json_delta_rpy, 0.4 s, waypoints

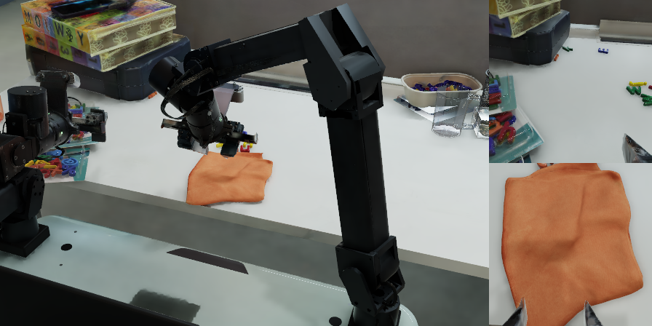R 242 36 102, 57 4 -82, 3 -100 -3, 37. L 241 311 130, 98 6 -19, 6 -100 3, 88. Camera -676 -330 673, 81 28 -52, 32 -95 1

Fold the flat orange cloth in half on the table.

{"right": {"position": {"x": -1.7, "y": 17.5, "z": -5.5}, "rotation": {"roll": 0.8, "pitch": 2.6, "yaw": 0.2}, "grip": 0.41}}
